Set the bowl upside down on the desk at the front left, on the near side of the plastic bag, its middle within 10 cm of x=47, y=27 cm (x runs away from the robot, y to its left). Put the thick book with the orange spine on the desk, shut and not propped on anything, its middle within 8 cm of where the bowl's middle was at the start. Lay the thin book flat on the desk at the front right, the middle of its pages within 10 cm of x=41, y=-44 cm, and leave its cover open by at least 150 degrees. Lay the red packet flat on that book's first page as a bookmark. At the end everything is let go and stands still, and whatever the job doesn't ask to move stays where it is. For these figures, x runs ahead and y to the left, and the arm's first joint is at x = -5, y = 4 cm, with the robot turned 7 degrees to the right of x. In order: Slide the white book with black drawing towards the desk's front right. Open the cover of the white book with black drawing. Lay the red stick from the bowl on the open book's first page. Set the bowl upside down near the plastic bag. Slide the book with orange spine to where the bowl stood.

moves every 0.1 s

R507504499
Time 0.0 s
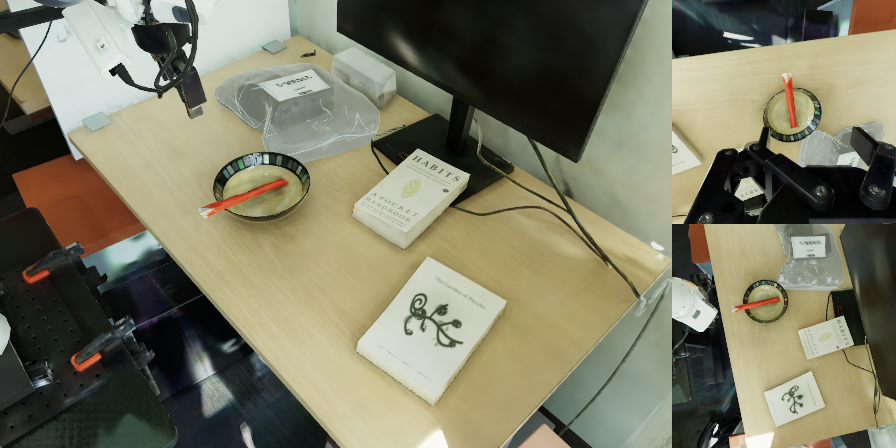C546 R444630436499598521445482581088e355526354

R514507498500499499500
R527514496
R539518495500497497500
R547521494500496497500
R551523495499496497500
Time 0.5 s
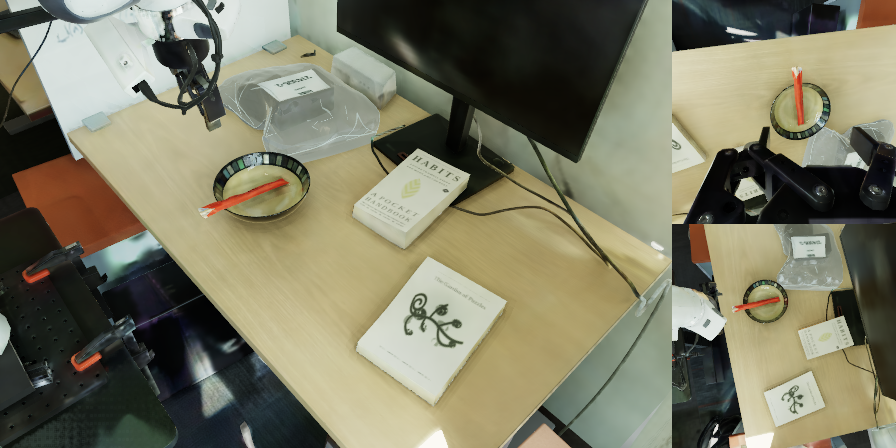C546 R451635434500598521444482581088e359526357

R553523496499496497500
R553523497499496497500
R543518499500496497500
R543518499500496497500
R545518498501496497500
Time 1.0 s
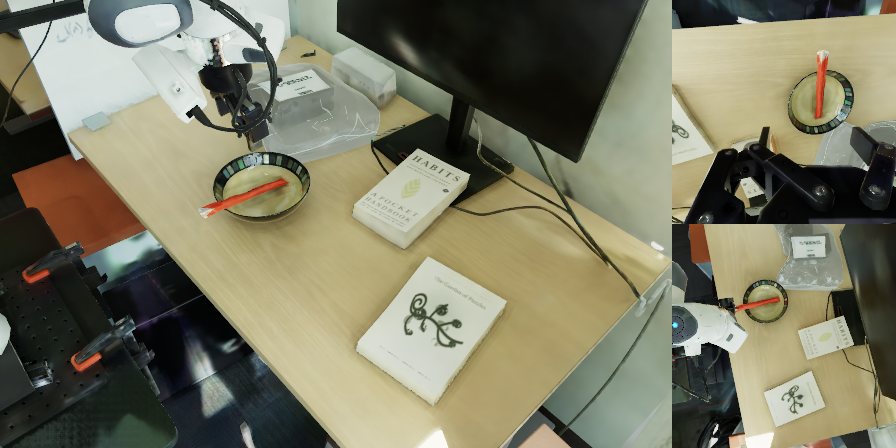C546 R467644431502598519441486579088e372526367

R549519497501496497500
R542516498501497497500
R544518498500497497500
R545519498500496497500
R549520498500496496500
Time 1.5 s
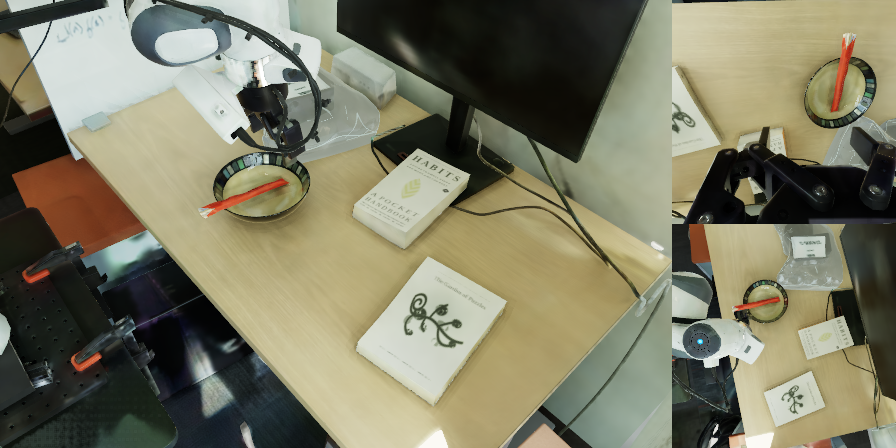C546 R480650429504598519438487577088e382529374

R543517498500497497500
R544518497500497497500
R546519497501496496500
R551520497501496496500
R543517497500496497500
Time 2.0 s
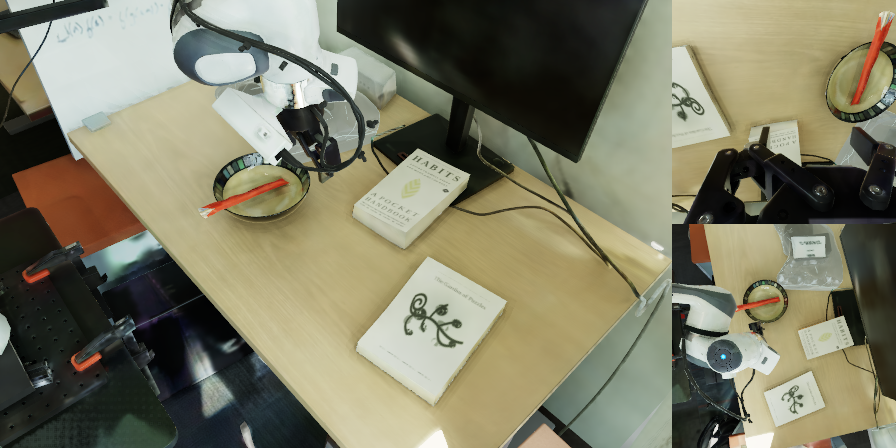C546 R493657427506598519436489576088e393533381

R544518497500496497500
R546519498500496496500
R550520498501496496500
R543517499501497496500
R544519499501497496500
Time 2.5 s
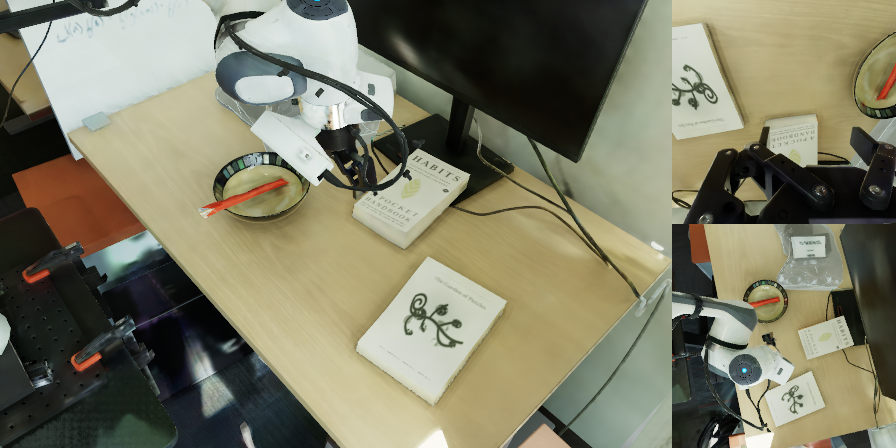C546 R506664425508598518433492574088e403540386

R546519500501496496500
R550521499501496496500
R543517500501496496500
R544519500501496496500
R546519500501496496500
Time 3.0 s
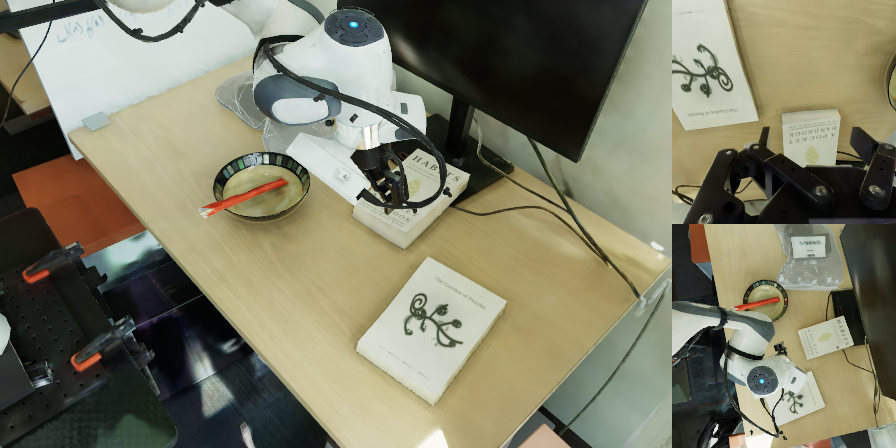C546 R519671423510598517431494572088e413548389

R551520500501496496500
R543517500501497497500
R544518500501496497500
R545519500502496497500
R549520500502495497500
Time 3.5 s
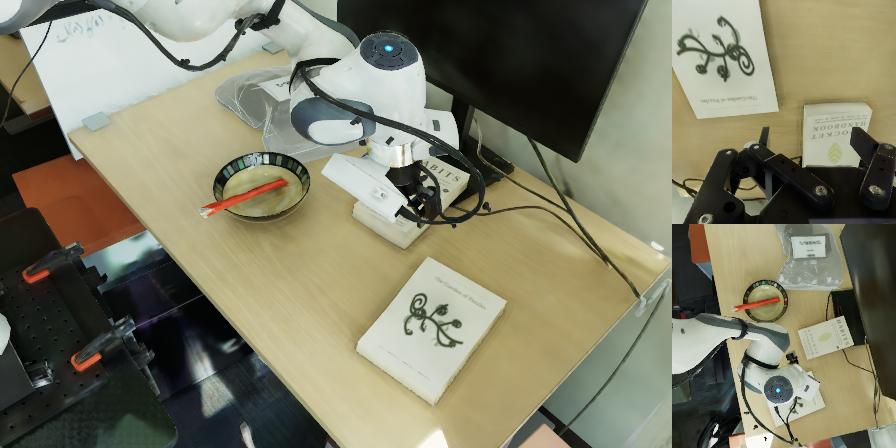C546 R533678421513598516429498570088e422558390

R541517500502496498500
R541519500502496498500
R542521501502496499500
R545523501502495498500
R538518501502495499500
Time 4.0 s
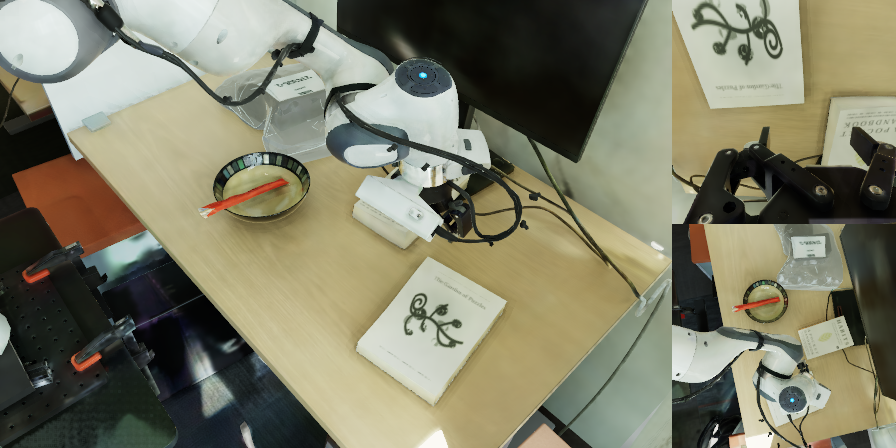C546 R546686419516597517427500568088e430570390

R535521501501495499500
R532522501501496499500
R529521502501496498500
R526520502501496498500
R523517502501496499500
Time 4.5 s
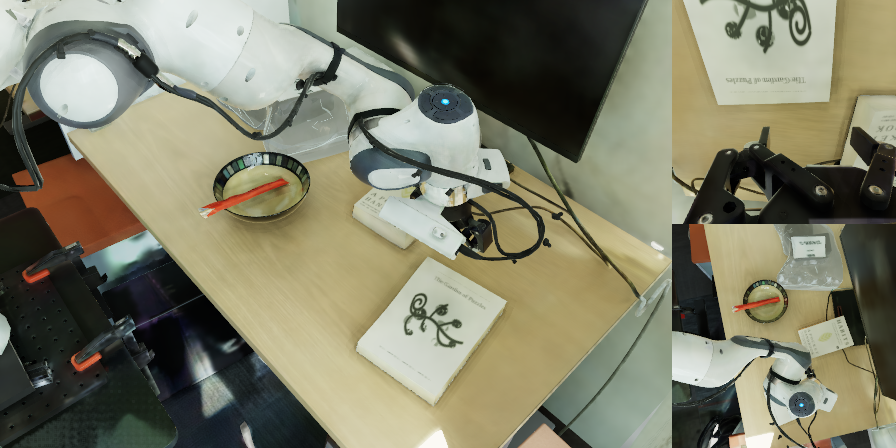C546 R555694418517597517426502567088e436583389

R519512502501496499500
R517508501501496500500
R514506501501496500500
R513505501501497500500
R512505500501497499500
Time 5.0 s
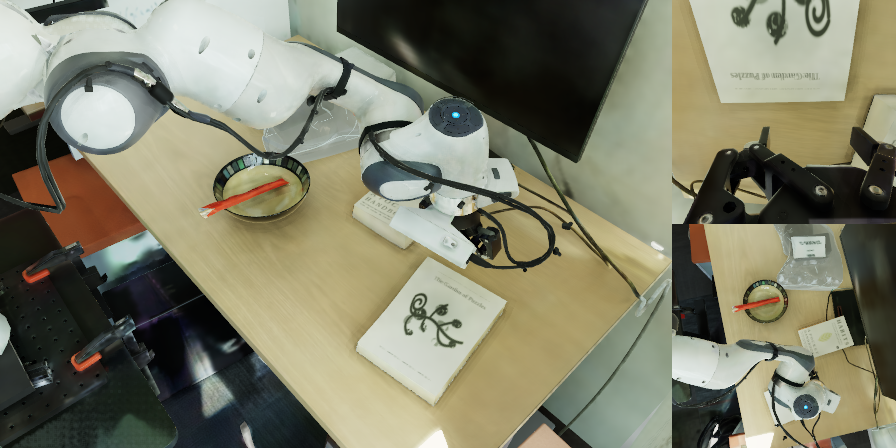C546 R559698418518597517425502566088e438590389

R511506500501497500500
R510506500500497500500
R508503500500497500500
R506501501500497500500
R504499500500497500500
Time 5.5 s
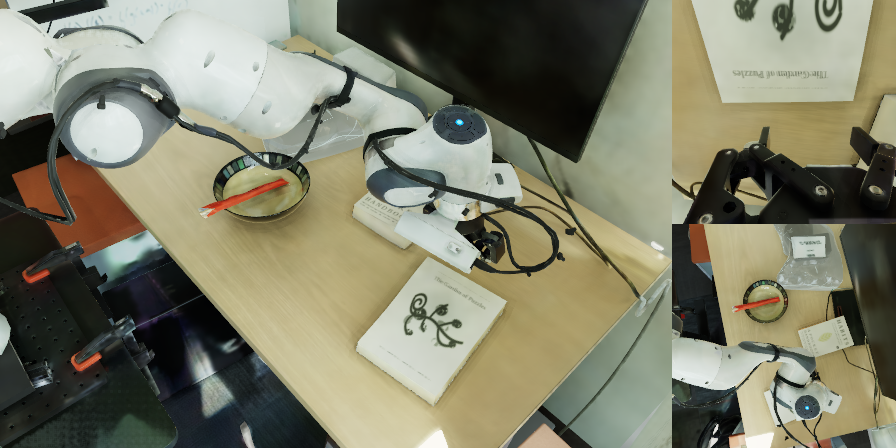C546 R561701418519597518425503566088e439594388

R504498500500497500500
R503497500500497500500
R502498499
hold
hold
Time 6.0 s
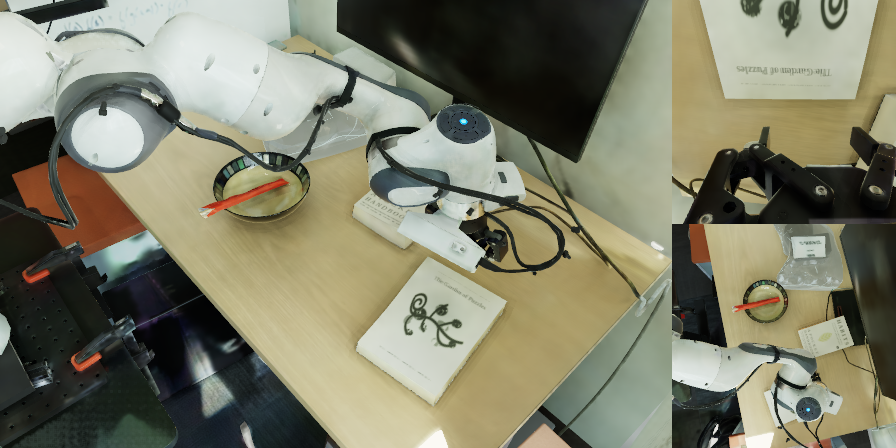C546 R562700418518597518423503564088e439595387

hold
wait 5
R500502500
R501505501
R502513501
R503520502
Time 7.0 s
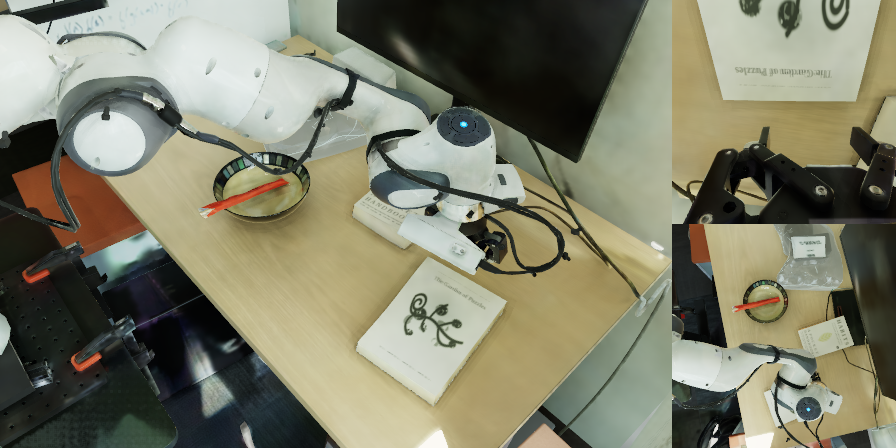C546 R561702418518597518423502564088e440597387

R503526503
R505529503
R506530503
R508530502
R506525500
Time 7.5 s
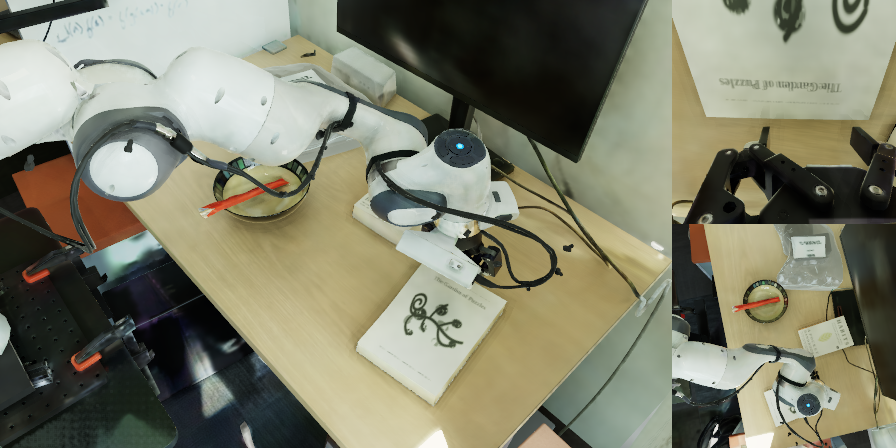C546 R561712419517597518422502562088e440605387

R504520498
R500512493
R497505490
R493502484500503499500
R489501479500504499500
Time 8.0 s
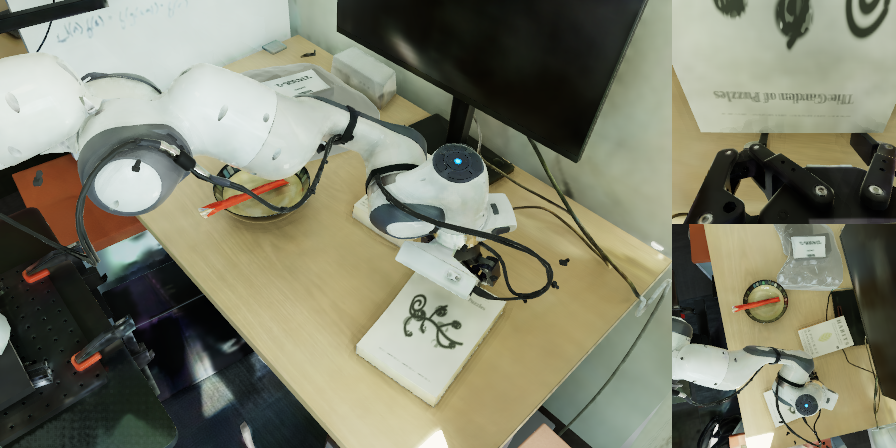C546 R562716418518597518423502563088e441609386

R483501475500503500500
R477499472500503501500
R470498468499503502500
R465497465497503504500
R459496462492503508500
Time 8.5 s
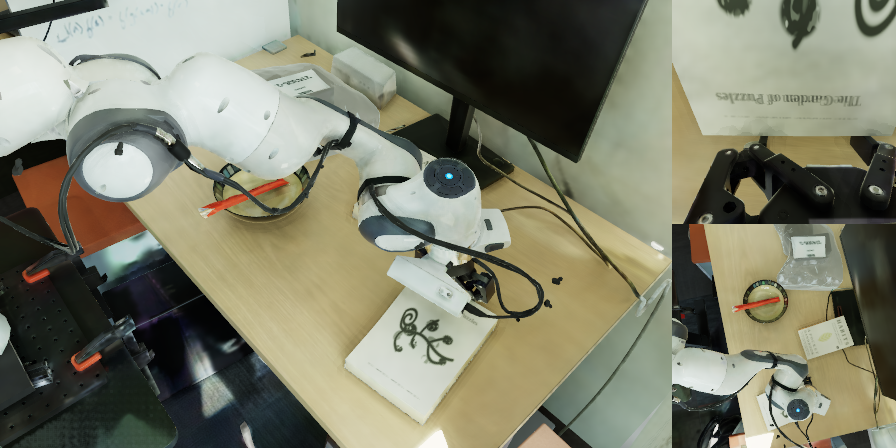C546 R557718409517597516424503565088e441602385

R456496459488503512500
R455495458485503514500
R456495459484504515500
R459495462488505511500
R462494464492505507500
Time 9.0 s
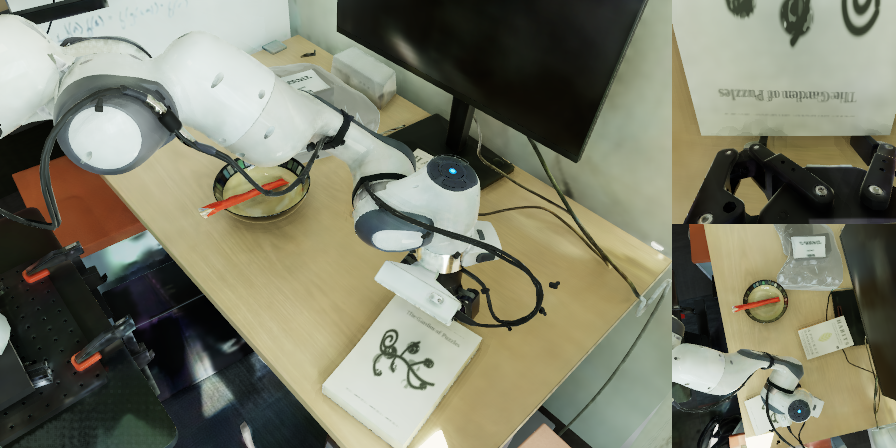C546 R547718397504600502423502564088e440595386

R471494474495505504500
R479492483496505503500
R488482493497504502500
R494472500498504501500
R492458493499504502500
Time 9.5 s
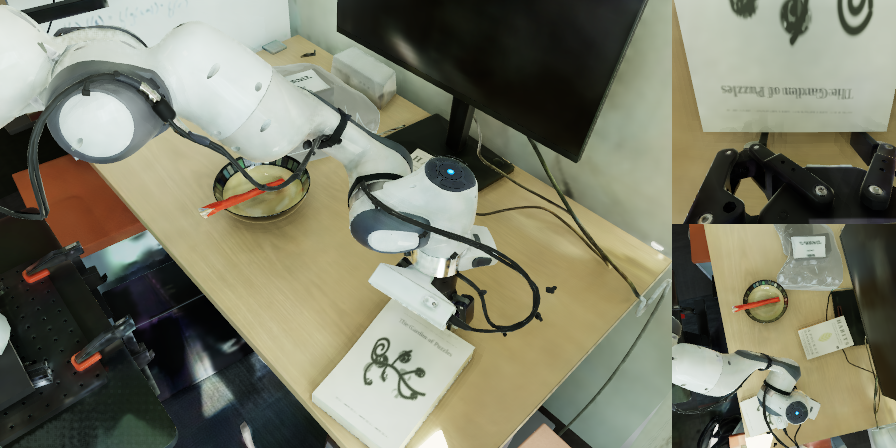C546 R544716394502600500424501565088e439591386

R488446485500504503500
R480443465501504505500
R471444449503503506500
R468452444504502507500
R466459447505501506500
